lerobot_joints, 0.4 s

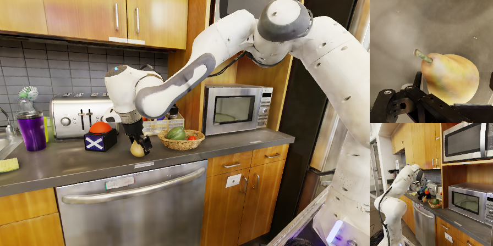R joints 8 41 34 -92 -54 116 -34, 612 329 184, 26 -31 -91, -96 -20 -21, 87. Camera -36 607 500, 76 -59 -28, -60 -80 4
{"j1.pos": 7.8, "j2.pos": 41.2, "j3.pos": 34.4, "j4.pos": -92.3, "j5.pos": -54.5, "j6.pos": 116.4, "j7.pos": -34.2, "grip.pos": 100}

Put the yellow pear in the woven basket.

{"j1.pos": 8.1, "j2.pos": 41.8, "j3.pos": 33.7, "j4.pos": -92.4, "j5.pos": -56.6, "j6.pos": 118.8, "j7.pos": -32.8, "grip.pos": 100}
